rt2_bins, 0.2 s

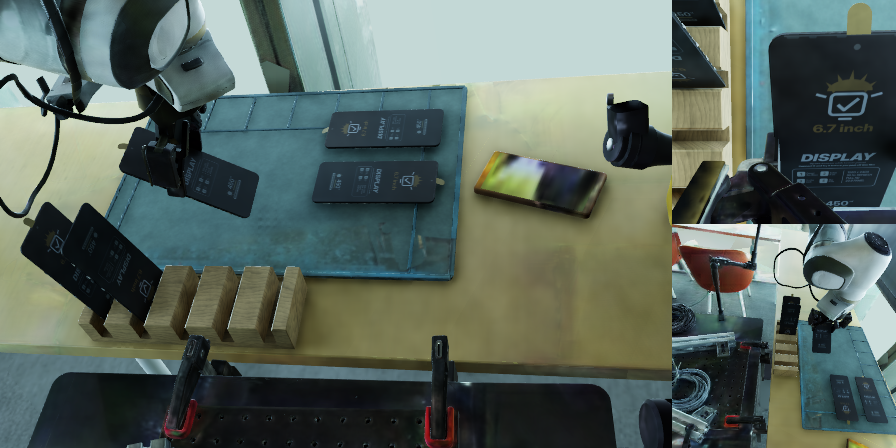R 553 204 125, -1 24 -97, 100 4 0, 72. Camera -4 -198 714, 61 25 -75, 17 -97 -19

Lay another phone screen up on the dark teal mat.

0 149 127 117 108 127 127 164
